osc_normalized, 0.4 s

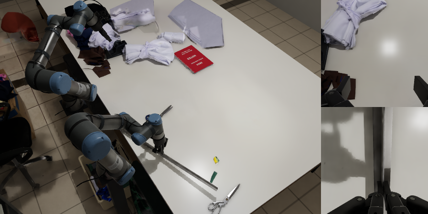R 323 -403 59, 5 -15 -99, 94 35 0, 4. L 371 363 418, 46 -2 -89, 0 -100 2, 88. Camera -142 -1137 1566, 33 54 -77, 85 -53 0

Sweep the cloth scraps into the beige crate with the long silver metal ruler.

[0.005, -0.014, -0.052, 0.063, 0.016, -0.012, 1.00, 0.000, 0.000, 0.000, 0.000, 0.000, 0.000, -1.00]
